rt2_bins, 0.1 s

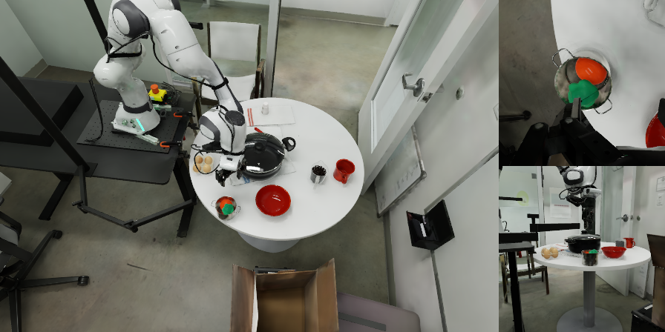R 476 -326 183, -8 -11 -99, 75 64 -13, 70. Camera 607 -929 1171, -5 57 -82, 99 10 1

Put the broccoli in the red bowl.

0 127 120 122 128 129 127 44
